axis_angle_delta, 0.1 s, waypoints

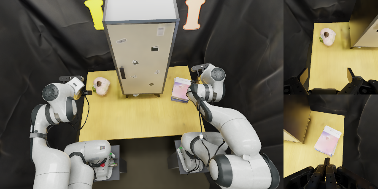R 419 -401 488, 44 -8 -89, 8 -99 13, 1. L 347 378 572, 47 0 -88, -3 -100 -1, 90. Camera -134 17 1418, 46 -2 -89, -7 -100 -2

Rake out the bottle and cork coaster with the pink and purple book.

right position: 5.6 -1.2 -6.2; rotation: -0.81 0.27 0.51 8.8; gripper: 0.0
